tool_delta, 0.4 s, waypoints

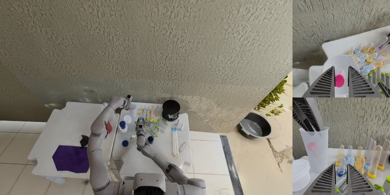R -74 1230 749, -4 34 94, 100 1 4, 31. L -162 1156 841, 18 87 45, 92 1 -39, 36. Camera 1317, -1 76 65, 100 2 0

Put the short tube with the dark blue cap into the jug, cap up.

R492508559500500500501 L521503424490506491491
